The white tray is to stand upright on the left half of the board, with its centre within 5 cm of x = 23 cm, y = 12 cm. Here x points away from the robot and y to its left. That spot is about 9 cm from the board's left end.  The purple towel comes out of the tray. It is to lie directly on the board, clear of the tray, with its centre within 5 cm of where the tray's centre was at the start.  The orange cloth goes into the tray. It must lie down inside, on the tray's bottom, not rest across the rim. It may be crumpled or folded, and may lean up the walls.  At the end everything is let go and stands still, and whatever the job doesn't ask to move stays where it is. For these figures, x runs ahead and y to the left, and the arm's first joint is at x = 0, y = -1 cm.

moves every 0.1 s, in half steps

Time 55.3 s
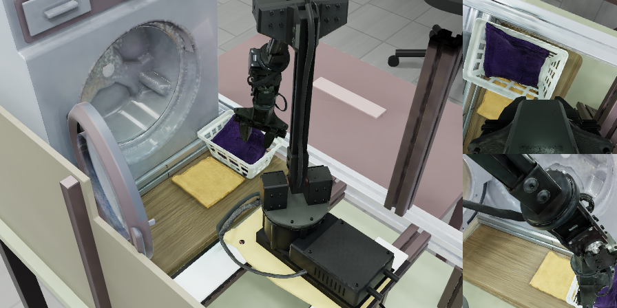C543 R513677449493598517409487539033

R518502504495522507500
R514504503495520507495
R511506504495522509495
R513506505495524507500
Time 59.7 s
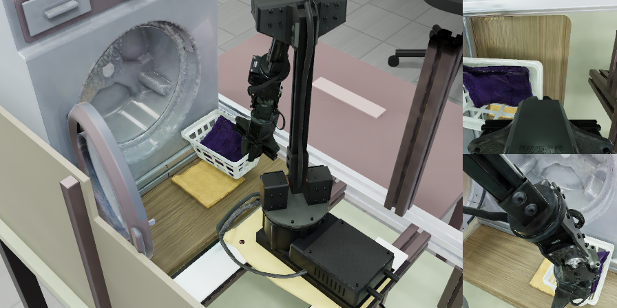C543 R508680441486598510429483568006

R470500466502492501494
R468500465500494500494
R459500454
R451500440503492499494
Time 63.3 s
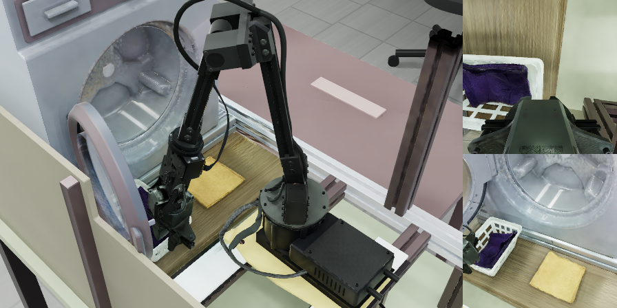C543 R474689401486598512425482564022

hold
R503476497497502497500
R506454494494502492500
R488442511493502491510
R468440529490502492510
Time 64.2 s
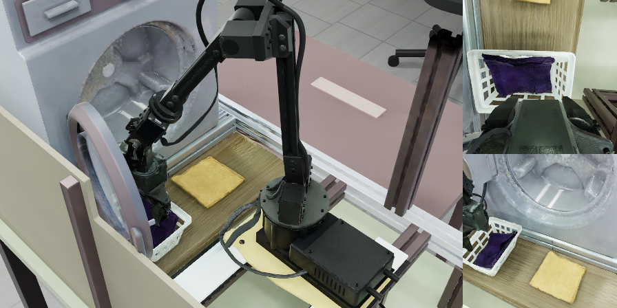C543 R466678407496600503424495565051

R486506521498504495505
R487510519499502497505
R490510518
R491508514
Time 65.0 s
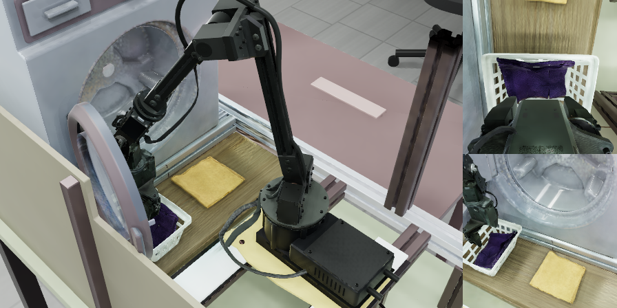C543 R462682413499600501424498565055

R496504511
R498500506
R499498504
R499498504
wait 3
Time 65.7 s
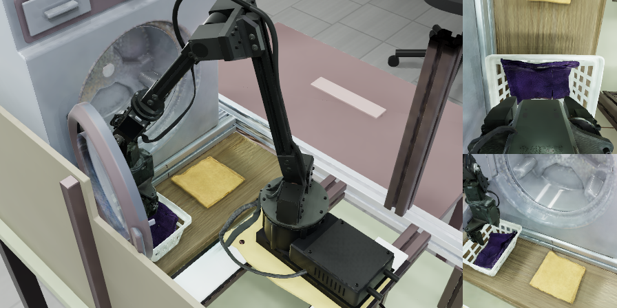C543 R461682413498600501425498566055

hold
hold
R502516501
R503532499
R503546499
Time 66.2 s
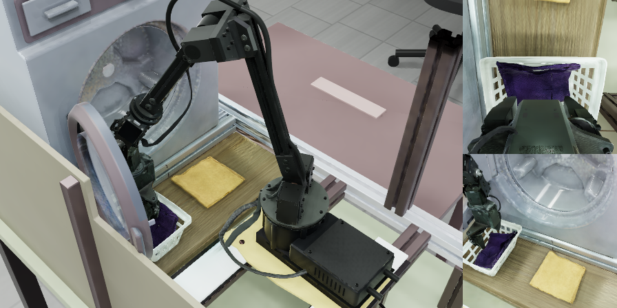C543 R461686414500600501425499566055

R503552499
R505550498498498499500
R507546498
R504538499
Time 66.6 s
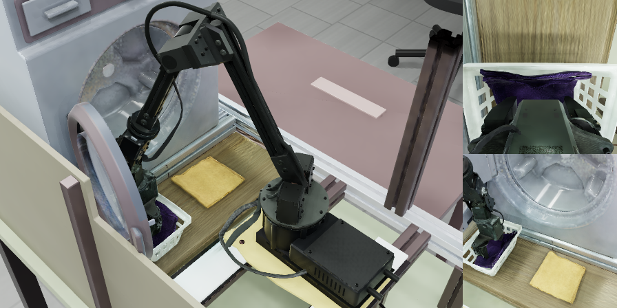C543 R462695413500600500425500566055

R504530499
R502516501500500500460
R500508500500500500460
R503506499498500499460
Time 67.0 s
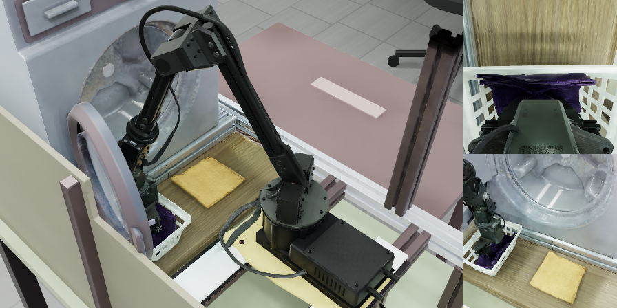C543 R461697413499600500425500566034

R504506499501498498467
R503504499501498498467
R503504499501498498467
R501494498
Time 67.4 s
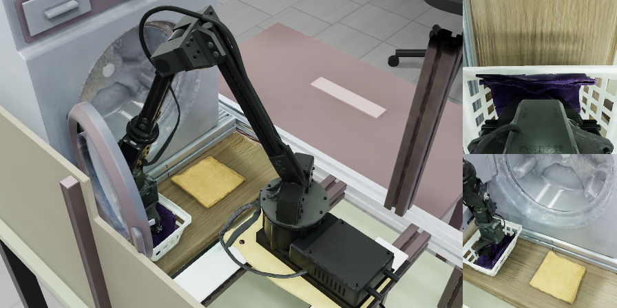C543 R461697413499600499425500566034

R499484496
R495466496
R493450495
R492434497
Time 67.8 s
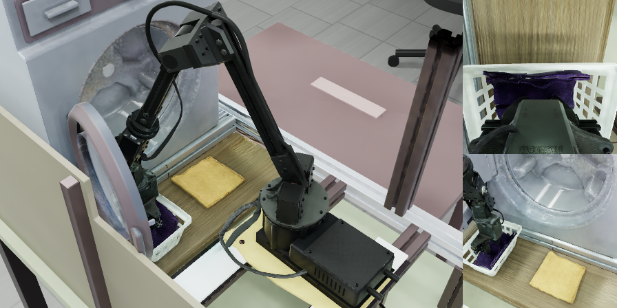C543 R462692413502600499426502567027

R491424497501498504472
R494418500502500505475
R496416505502500505475
R497420508502500505476
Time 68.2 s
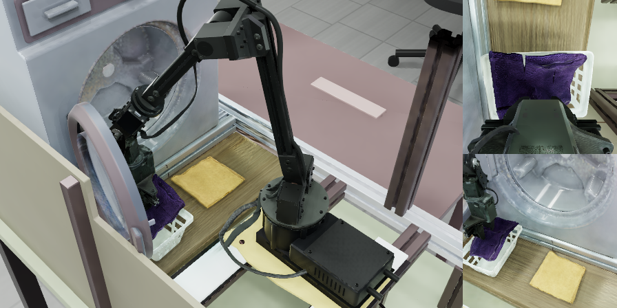C543 R462678412502600498425503567025

R497426508
R496454505
R496478505
R499490504
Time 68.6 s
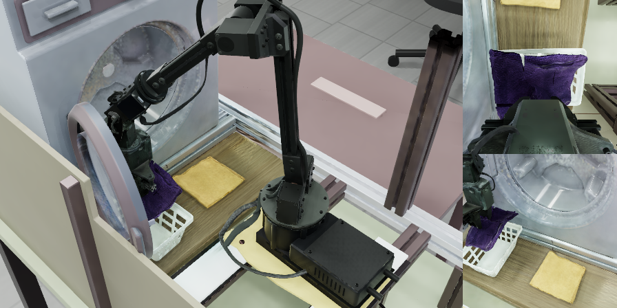C543 R461672413501600498425502566025

R499490504
R499490504
R499490504
R499494502
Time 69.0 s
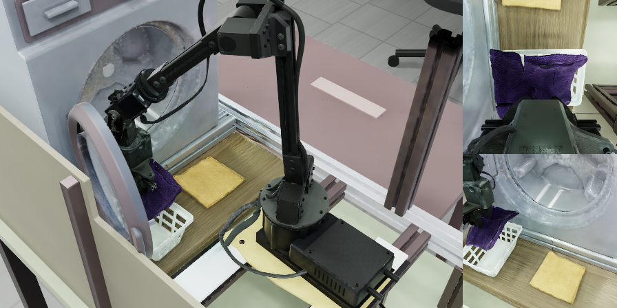C543 R461671413500600499425501566025

R497496501
hold
R518498521
R538500541
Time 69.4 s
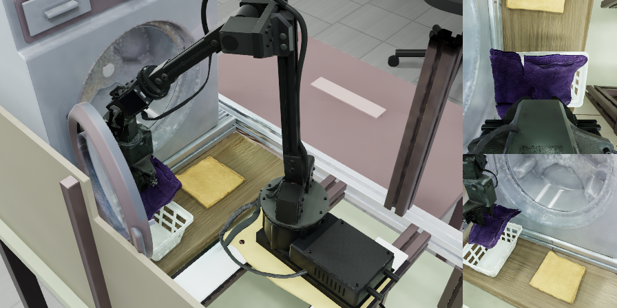C543 R462670416499600500424499566025

R553500555
R557504554501506498490
R555504553500506500490
R555504553
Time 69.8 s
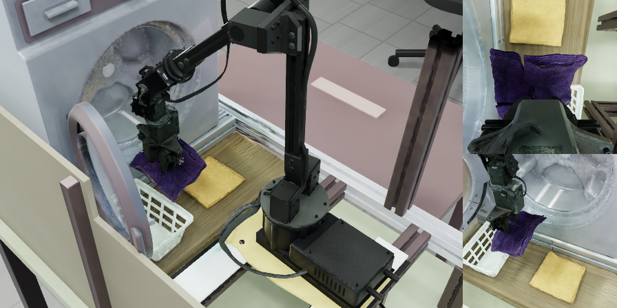C543 R473670427500600499425500566025

R555504553
R555504553500506500490
R535504532500506500490
R534504531
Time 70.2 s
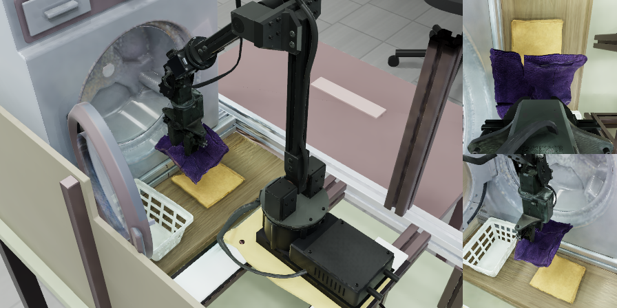C543 R481669436500600500426500567025

R542504543
R551504554498506499490
R535504534498506499490
R530508534
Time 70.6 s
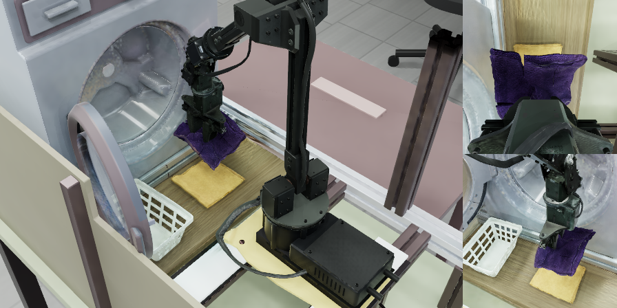C543 R489669444499600501427499569025

R540512544499502502490
R551512554499506502490
R550526551498506499490
R543542547498506499490
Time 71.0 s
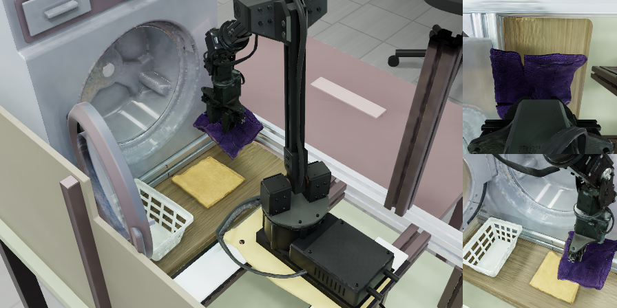C543 R497671453500600500427500568024

R542550544
R531560532
R521562520499506502490
R512558508
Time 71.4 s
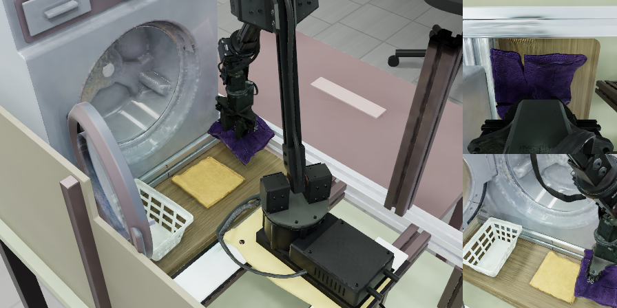C543 R503683460500600500428500569024

R507546509
R504530506
R499526502
R497526501
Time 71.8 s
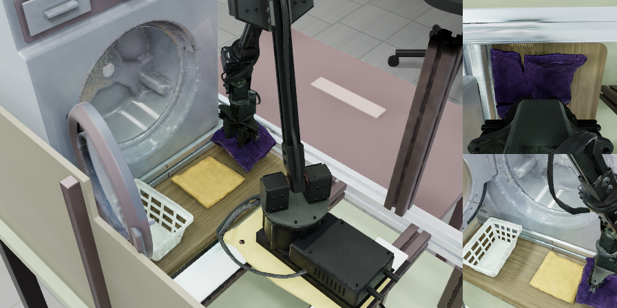C543 R504688461500600500428500569024

R498526499
R498524499
R498520499
R498520499
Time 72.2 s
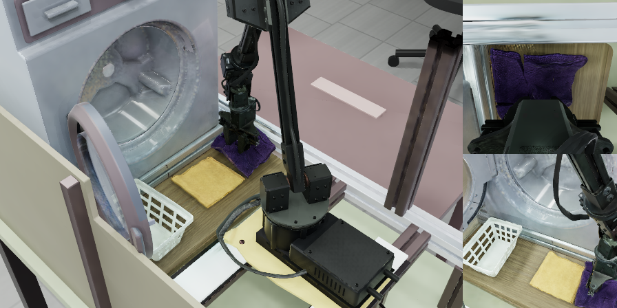C543 R504692461500600499428501569024

R497520501
R498520499
R498514499501502503533
R498508499499502502533
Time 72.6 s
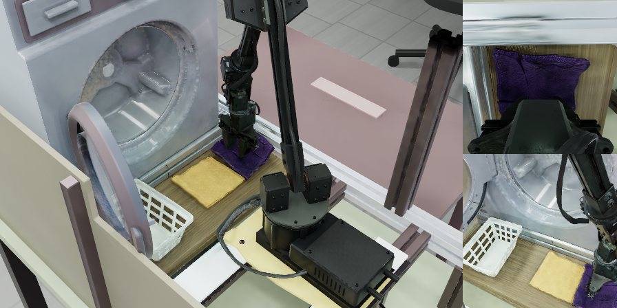C543 R504694461500600500428500569039

R499506497499502502526
R499506497499502502507
R499506496
R499504497
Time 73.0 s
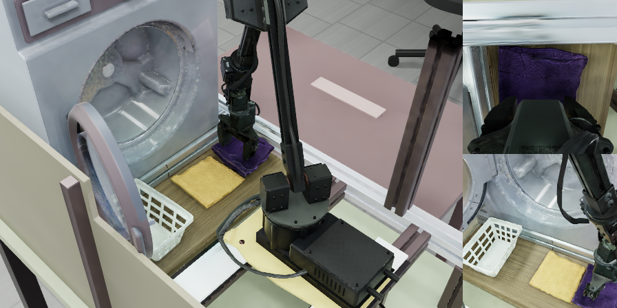C543 R504694461499600500428499570055

R501504498
hold
hold
hold
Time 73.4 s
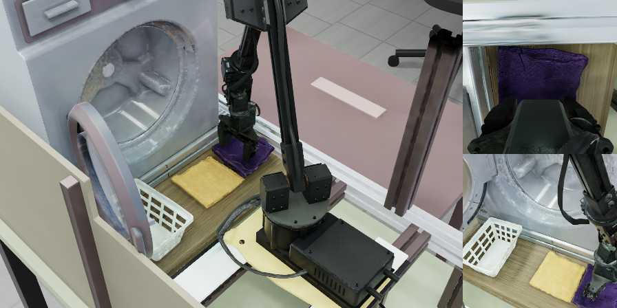C543 R504695461499600500429499570055

hold
hold
R499480497
R498460495
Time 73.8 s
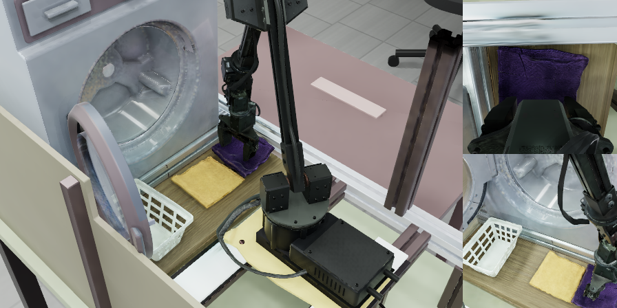C543 R504693462499600500429499570055

R492450476501498498500
R485446452
R482468432499496497496
R477488428499494497500
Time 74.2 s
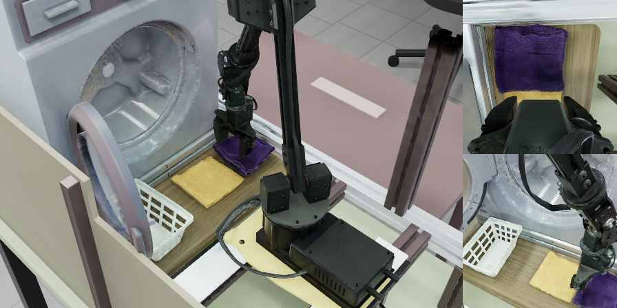C543 R502686453499600500429499571053

R484498448499494497500
R486506457501494498500
R487510459
R487512457
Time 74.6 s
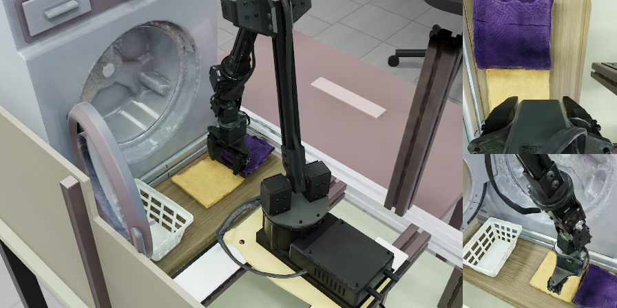C543 R499688444499600499428500570052

R490508467
R495512479500496500494
R496516488500498500494
R496516492
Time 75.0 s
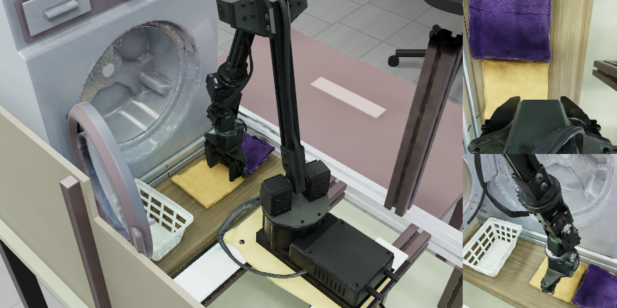C543 R498689441499600502427498568047

R498516489
R500516487
R500516489
R500516489
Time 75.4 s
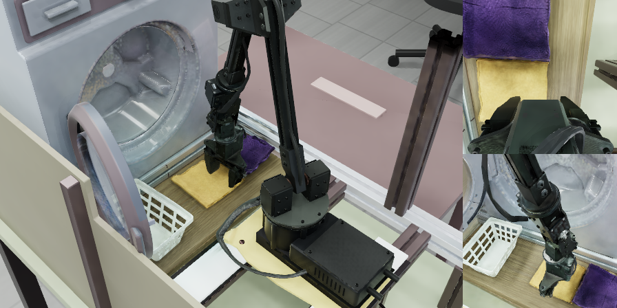C543 R497692441499600502427498569047

R499510491
R498504493
R499500496
R500500494
R499500496
R499500496
hold
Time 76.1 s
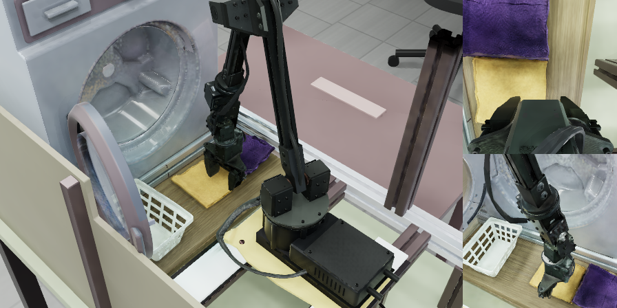C543 R497693440499600501427499568047

hold
R499514497
R499530496498498499500
R501534496
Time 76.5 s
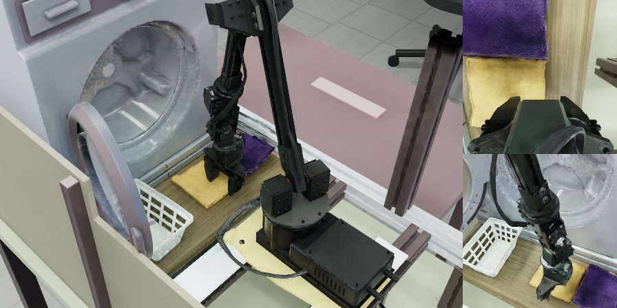C543 R497696439499600501428499569047

R501532498
R499518502500498500460
R499506502498498499460
R503504497496500499468
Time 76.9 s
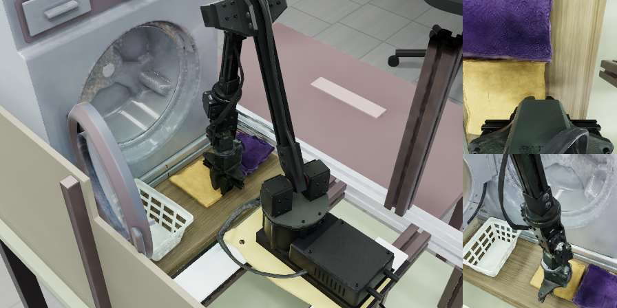C543 R497699440498600501427498568011

R503504499498500499487
R501504498498498499492
R500504500498498499492
R502502501500500500492
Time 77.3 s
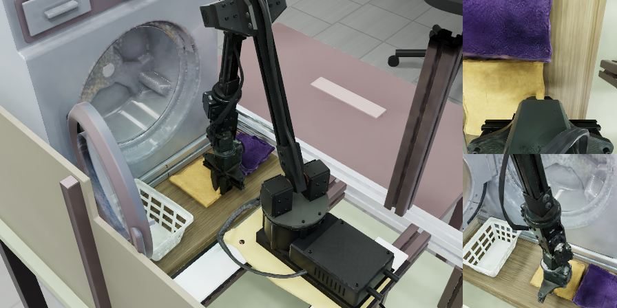C543 R497699440498600501427498568009

R503488499
R501472498
R501450498
R502432501
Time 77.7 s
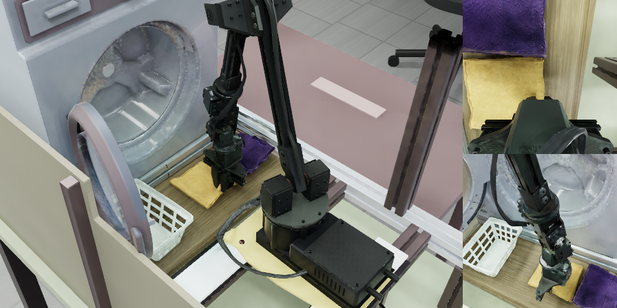C543 R497696438500600498426501568009

R501422503
R501420504
R502418505
R503418503
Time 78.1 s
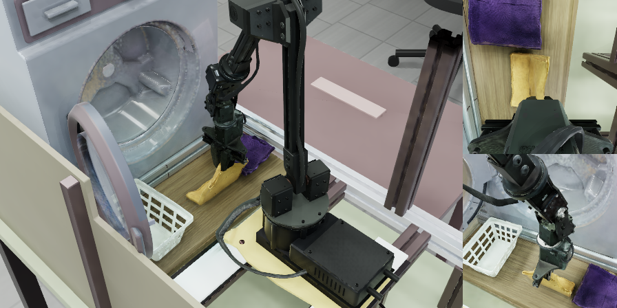C543 R498680437500600497426502567009

R502416507
R502416507506502500492
R500420511508502501492
R501428509508500503492
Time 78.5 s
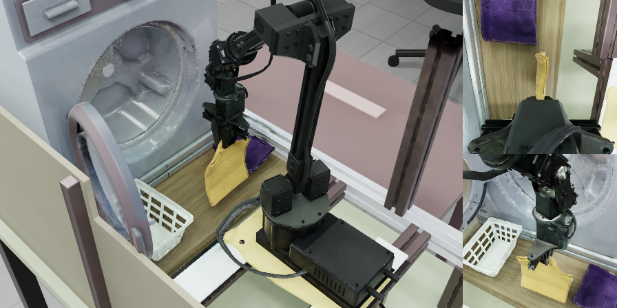C543 R498665436500600496426503567009

R501456509506502502492
R501480509506502500492
R502492505
R502492505
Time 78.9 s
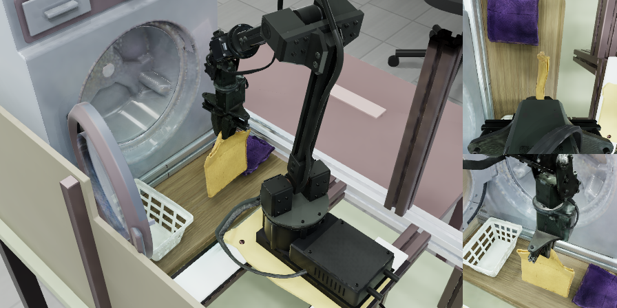C543 R498662437499600497426502567009

R502492505
R502492505
R501494504
hold
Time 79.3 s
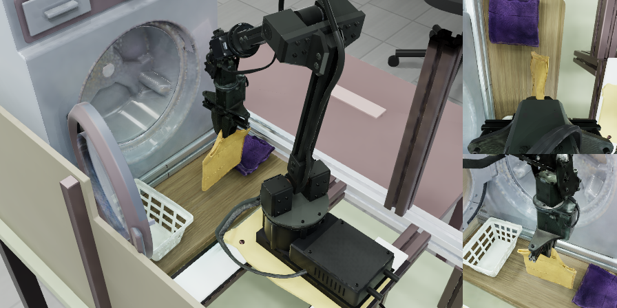C543 R498662437500600498426501567009

hold
hold
hold
hold
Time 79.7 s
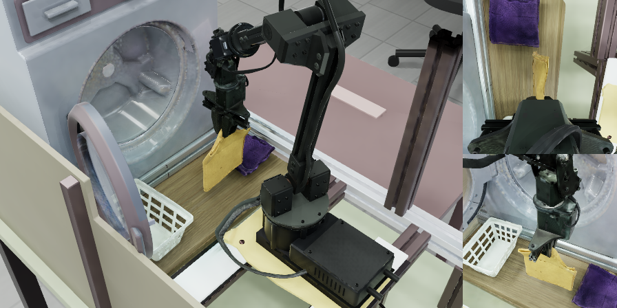C543 R498661437500600498426501567009

hold
hold
hold
hold
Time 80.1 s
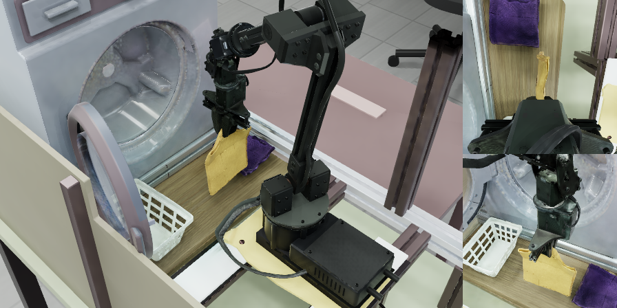C543 R498661437500600499426501567009

hold
hold
hold
hold
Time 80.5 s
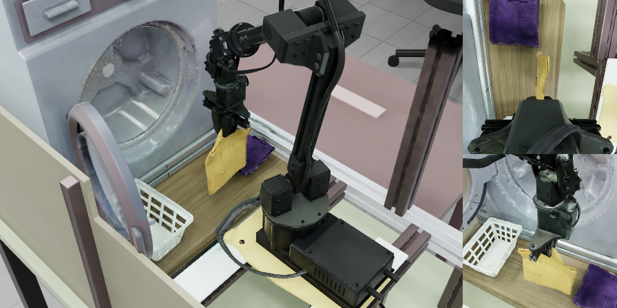C543 R498661437500600499426501568009

hold
hold
hold
hold
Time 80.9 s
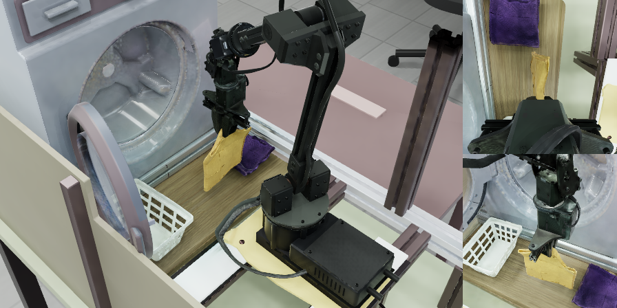C543 R498661437500600499426501568009

hold
hold
hold
hold
